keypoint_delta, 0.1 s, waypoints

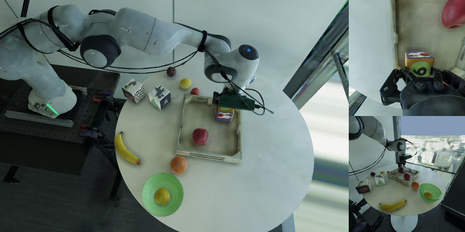R 243 809 528, 0 100 0, -99 0 15, 69. Camera 874, 1 86 52, 100 -1 0

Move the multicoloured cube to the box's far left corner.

R503506500460500506539501494
